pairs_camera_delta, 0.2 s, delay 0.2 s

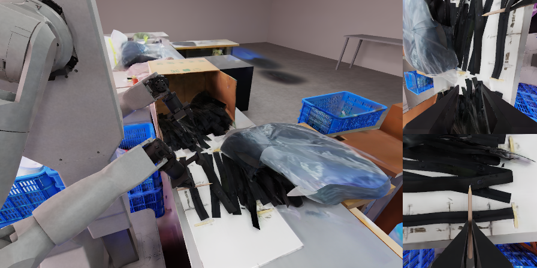R -36 190 761, 51 64 57, 26 52 -81, 7. L -51 -30 864, 51 77 38, -84 55 0, 43. Camera 628, 0 -84 -54

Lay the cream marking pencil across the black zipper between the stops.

R: position x=-11 y=-10 z=+30 rotation rx=-0.2 ry=-1.3 rz=-0.9 grip=-7 | L: grip=-1
